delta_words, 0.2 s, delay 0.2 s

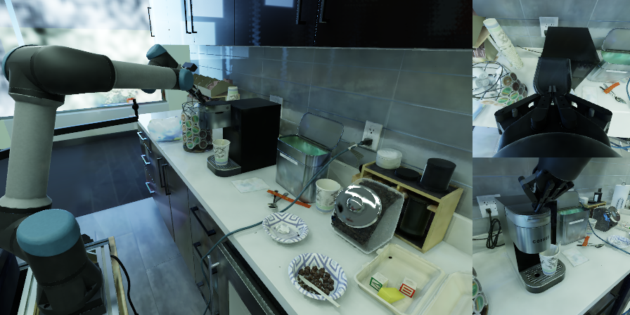R -163 244 1210, 56 74 38, 56 0 -83, 1. Camera 599, 0 41 91, 100 0 0

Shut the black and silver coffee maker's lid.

R left 8 up 11 near 4 tipaway 0 open 40
